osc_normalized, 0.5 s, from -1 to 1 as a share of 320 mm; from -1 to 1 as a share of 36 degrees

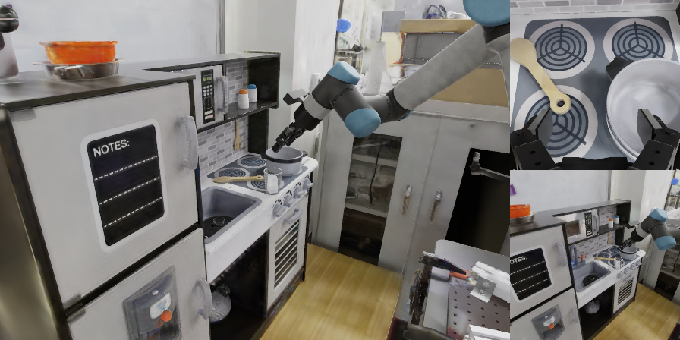R 708 -118 113, 62 0 -79, 0 -100 0, 70. Camera 232 745 440, 51 -77 -39, -83 -56 0

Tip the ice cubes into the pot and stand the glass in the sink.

[0.001, -0.001, -0.002, 0.003, 0.004, 0.001, -0.79]
